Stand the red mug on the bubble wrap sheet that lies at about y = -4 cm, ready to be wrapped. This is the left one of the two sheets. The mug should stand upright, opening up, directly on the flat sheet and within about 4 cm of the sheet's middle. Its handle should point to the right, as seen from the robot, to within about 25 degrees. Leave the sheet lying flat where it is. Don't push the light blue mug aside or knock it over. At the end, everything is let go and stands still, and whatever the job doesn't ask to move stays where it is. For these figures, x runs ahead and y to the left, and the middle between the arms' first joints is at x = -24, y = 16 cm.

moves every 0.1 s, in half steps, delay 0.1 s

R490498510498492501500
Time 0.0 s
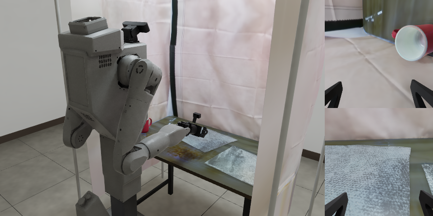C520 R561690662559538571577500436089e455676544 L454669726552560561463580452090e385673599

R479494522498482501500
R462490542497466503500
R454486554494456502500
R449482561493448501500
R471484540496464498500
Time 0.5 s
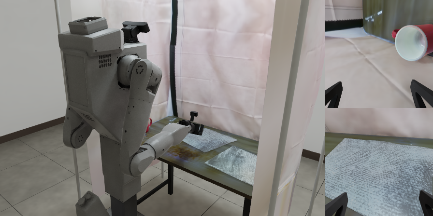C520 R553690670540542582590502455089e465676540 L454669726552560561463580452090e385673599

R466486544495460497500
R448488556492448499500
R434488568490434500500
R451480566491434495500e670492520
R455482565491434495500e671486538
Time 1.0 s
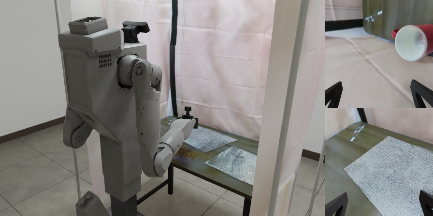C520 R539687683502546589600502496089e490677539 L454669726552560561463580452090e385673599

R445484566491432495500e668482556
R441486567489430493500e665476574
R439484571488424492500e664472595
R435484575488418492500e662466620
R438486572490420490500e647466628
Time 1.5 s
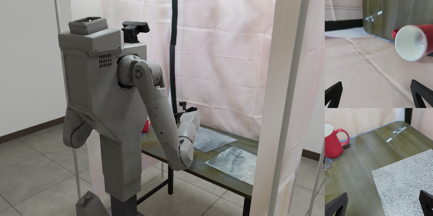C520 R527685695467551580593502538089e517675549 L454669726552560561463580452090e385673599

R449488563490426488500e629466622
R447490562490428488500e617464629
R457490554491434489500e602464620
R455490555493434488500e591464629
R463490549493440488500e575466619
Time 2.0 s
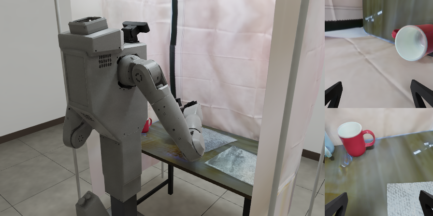C520 R517683705443554562574501567089e533671565 L454669726552560561463580452090e385673599

R460490552493440488500e565466628
R466490546494448489500e552470616
R457490551497444490500e539470626
R466488544498456491500e527476605
R458490553500448490500e521470626
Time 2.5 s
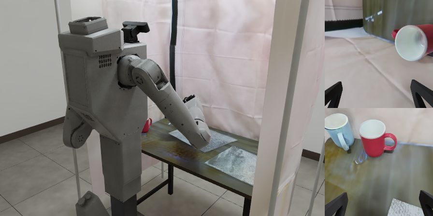C520 R508684712428560535545501589089e543666586 L454669726552560561463580452090e385673599

R446490560500442490500
R435492566501436489500e505452657
R422496572501432489500e494442668
R413502574503426487500e480432680
R407512572501436489500e467438665
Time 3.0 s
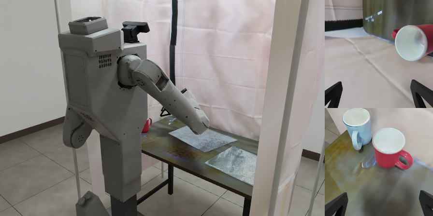C520 R495685723424565502503500600089e544659614 L454669726552560561463580452090e385673599

R397520567502446490500e455444649
R413522546502466493500e466460601
R435522522502484496500e482476554
R477510506
R510510497
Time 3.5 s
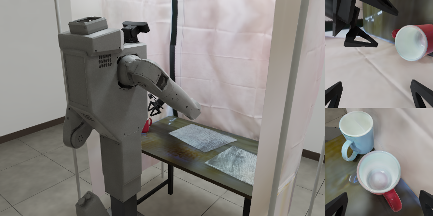C520 R474689733430569482473498596089e537650637 L454669726552560561463580452090e385673599

R517506496
R510504497
R505502496
hold
hold
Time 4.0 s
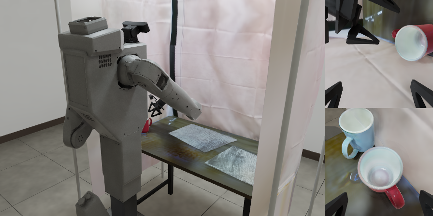C520 R476690732430569482474499597089e538650637 L454669726552560561463580452090e385673599

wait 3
R492510499
R484520500
R473530499
R465540495e498498504
R456542487e498498504
R461536488
R472520500
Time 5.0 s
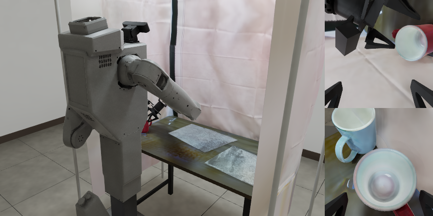C520 R470699730431569480473501596089e537651637 L454669726552560561463580452090e385673599

R469522497
R467520491
R469518487e500500500
R477512488e506496501
R484506493
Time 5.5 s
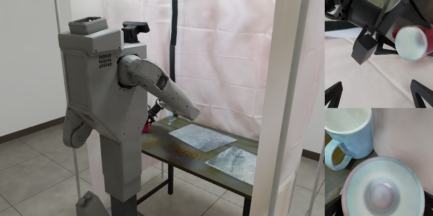C520 R463705728430569481473500596089e535653636 L454669726552560561463580452090e385673599

R495496504
R497498503
hold
hold
hold
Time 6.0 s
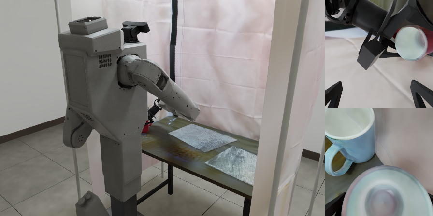C520 R462705727430569481473500596089e536653636 L454669726552560561463580452090e385673599

hold
hold
hold
R500500500500500500464
R502500499500500500464
R507486496500500500476
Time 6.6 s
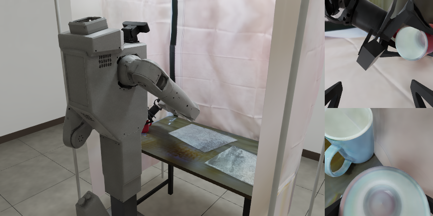C520 R461705728430569482474499596079e536652636 L454669726552560561463580452090e385673599

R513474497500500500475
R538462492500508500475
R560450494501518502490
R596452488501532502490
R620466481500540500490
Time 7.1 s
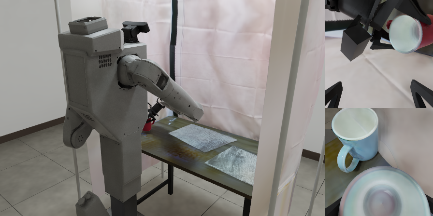C520 R469698726429570487482500598079e542652630 L454669726552560561463580452090e385673599

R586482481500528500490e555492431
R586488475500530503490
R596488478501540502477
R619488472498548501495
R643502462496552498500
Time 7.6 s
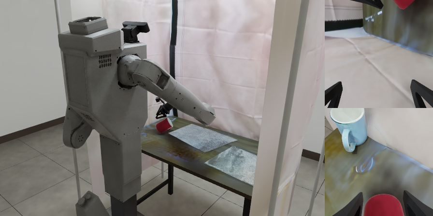C520 R492691723428569511513498599051e555650613 L454669726552560561463580452090e385673599

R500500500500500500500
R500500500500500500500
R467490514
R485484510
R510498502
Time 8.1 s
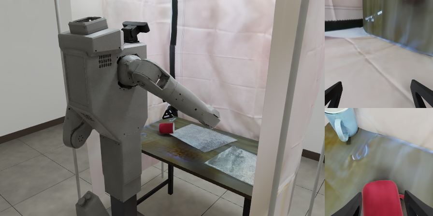C520 R501691721430569520526499597053e559649604 L454669726552560561463580452090e385673599

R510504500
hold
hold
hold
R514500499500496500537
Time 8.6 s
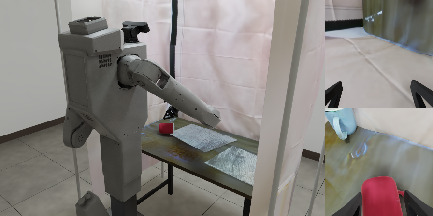C520 R503691721430569520527499596053e559649603 L454669726552560561463580452090e385673599

R532500497500494500537
R559504496499490498524
R576508492499486498505
R583514491497486497500
R578516490497486497500
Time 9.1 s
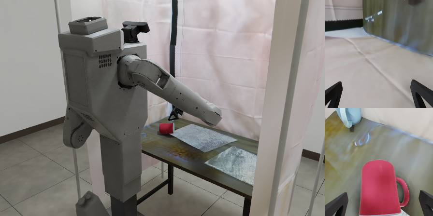C520 R514692720429569514518499598089e561646604 L454669726552560561463580452090e385673599

R548518492499490498500
R522520495
R505514496
R499508496
R499504498
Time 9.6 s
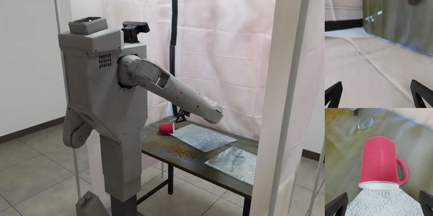C520 R524695719430570510513499599089e563644605 L454669726552560561463580452090e385673599

R496504498
R497504500
R496502498
hold
R490508498
R483514496
R472524497500502500500
R466532497
R462536498
R463538499
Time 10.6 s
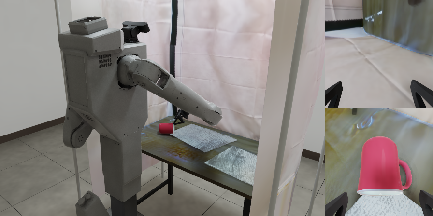C520 R520700718430570511514499599089e561646605 L454669726552560561463580452090e385673599

R464536504
R466536502
R470532501
R473530502
R477526504
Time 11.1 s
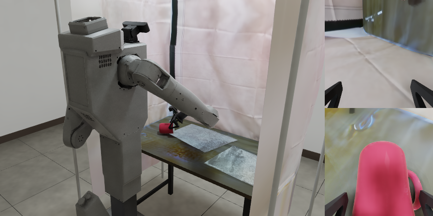C520 R512708719430570510514499599089e557650607 L454669726552560561463580452090e385673599

R480522504
R484518503
R487516500
R490512500
R493508501
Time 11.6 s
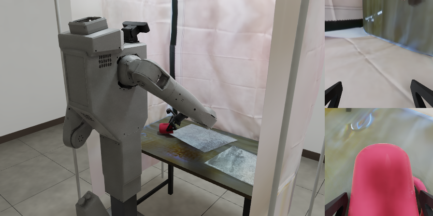C520 R508712719430570510514499599089e555652608 L454669726552560561463580452090e385673599

R496504501
hold
hold
hold
R500500500500500500474
R498500501500500500474
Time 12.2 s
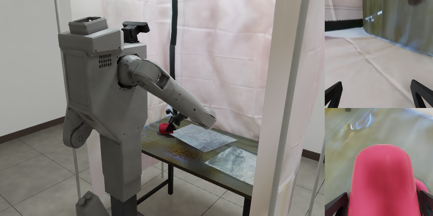C520 R507713720430570511514499599084e555652608 L454669726552560561463580452090e385673599

R501486502500500500485
R501474502500502500485
R513454497500502500485
R520436496
R552424494500504487490
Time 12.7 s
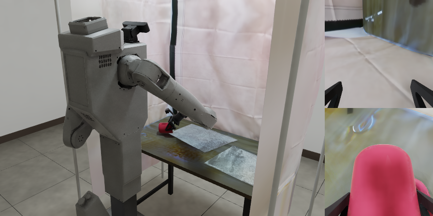C520 R506710718430571509514501599078e556651607 L454669726552560561463580452090e385673599

R577420499500508474490
R578432497498508463490
R571448495497508459490
R562462493494508458490
R550466492494506461490
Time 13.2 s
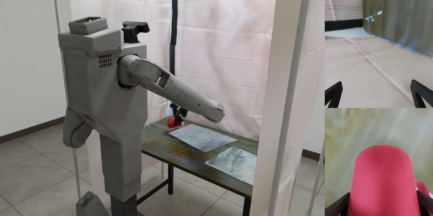C520 R523699715453588510522500598078e565641603 L454669726552560561463580452090e385673599

R550470495492508460490
R553468498492508460490e518464516
R552470501492508460490e515464521
R551476499491508458490
R548478499490508459490
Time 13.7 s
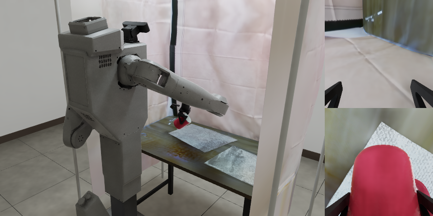C520 R535697712488599503528500596078e570633606 L454669726552560561463580452090e385673599

R547476500490508459490
R548474507492508460490
R548476507490508459490
R548480505488510461490
R546482506488510461490
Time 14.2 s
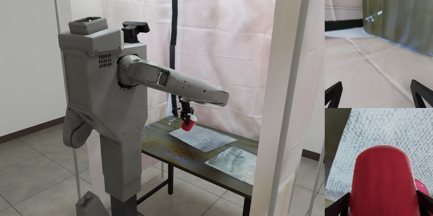C520 R547697708523597489535502593078e572623615 L454669726552560561463580452090e385673599

R550482508488508461490
R550484508487508459490
R553490508487510459490
R555494509486506465490e484448568
R533490514492502481490
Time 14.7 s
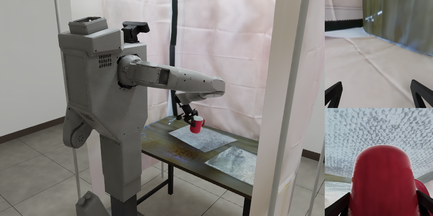C520 R559699704552581473543502590078e571615627 L454669726552560561463580452090e385673599

R514478520502502493490
R502478519
R506488508
R505492503
R505492503
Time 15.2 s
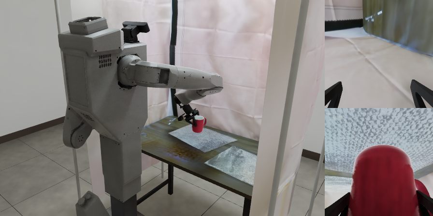C520 R561698706556577471544502590078e569611632 L454669726552560561463580452090e385673599

R505492503
R504492505
R503494503
hold
hold
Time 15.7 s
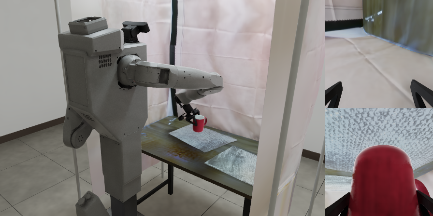C520 R562697707557577472544501590078e570611632 L454669726552560561463580452090e385673599

hold
R503504497499498498490
R506508498
R509512495499496498490
R509516495
R508516494e498524488
R506516492497496497490e497528487
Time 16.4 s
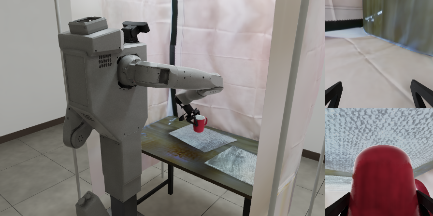C520 R563698707558577473542500591078e570611631 L454669726552560561463580452090e385673599

R506518492496494495490
R504524486493492495490
R504518492496492495490
R505516496499492496490e495526488
R504516499499490496490e494534484
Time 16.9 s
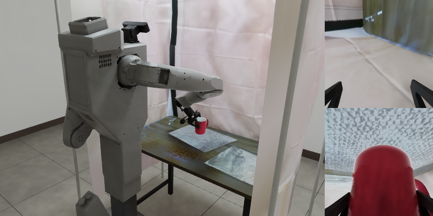C520 R566701706563573475537500593078e569615630 L454669726552560561463580452090e385673599

R502520493496492495490
R500528484493494498490
R500524490496496498490
R499516498e494526489
R501514502e493530488
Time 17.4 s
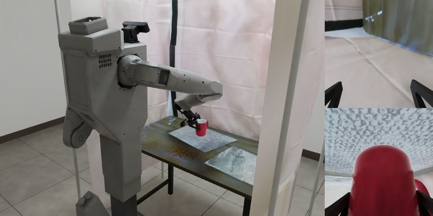C520 R567704705567571477532500595078e568620628 L454669726552560561463580452090e385673599

R496520495
R495524488
R498522491
R499518496
R499518498e490532488
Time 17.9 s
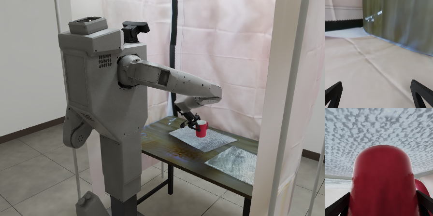C520 R567707705567571477532500595078e567624626 L454669726552560561463580452090e385673599

R496520498e489536486
R495518494
R494520487
R496512493
R496510493
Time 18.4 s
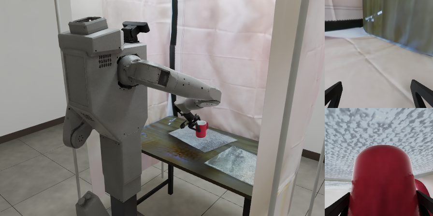C520 R567708707567571479532498595078e566628625 L454669726552560561463580452090e385673599

R496510493
R495510491
R498508494
R497506497
R497504497
R499504496
R500504497
R499504498
R500500500
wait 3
R500500500500500500514
R500500500500500500512
R498500501500500500510
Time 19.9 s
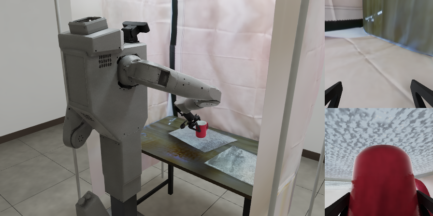C520 R567708706567571478532499595083e566627625 L454669726552560561463580452090e385673599

R498498504
R500496503
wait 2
R491484505
R481470508
R477444516506500513500
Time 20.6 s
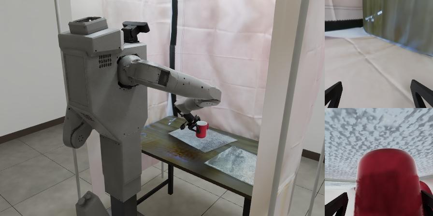C520 R566709704567571476532501595089e566626625 L454669726552560561463580452090e385673599

R473426527514498527500
R484428521517498533500e525508443
R500444497511502532500e523514434
R500462482506504526500
R490462482502500519500
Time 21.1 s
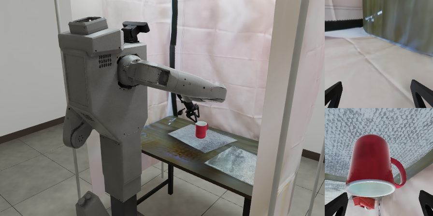C520 R561692710548586485532498595089e571621620 L454669726552560561463580452090e385673599

R492470496502498509500
R495482504
R501496502
hold
hold
